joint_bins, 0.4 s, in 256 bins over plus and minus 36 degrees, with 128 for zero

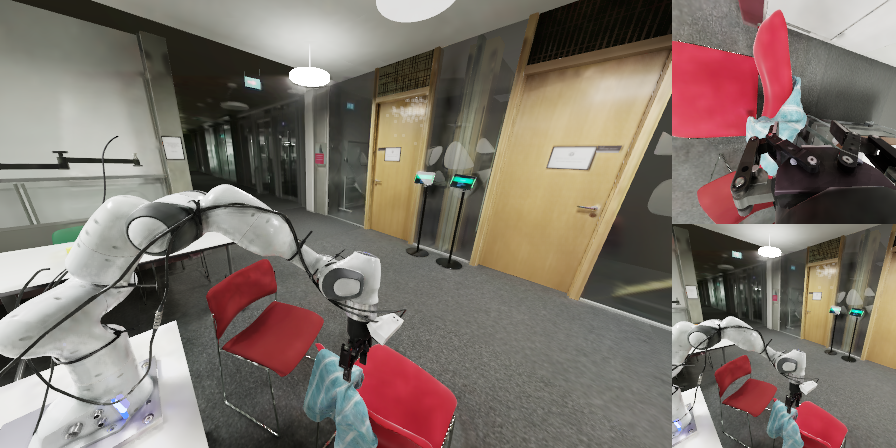R joints -35 38 1 -92 -19 121 -124, 514 -422 851, -25 -17 -95, -94 -18 28, 88. Camera 160 -710 1439, 64 70 -30, 74 -67 2

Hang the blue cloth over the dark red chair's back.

130 128 125 128 130 129 126 254
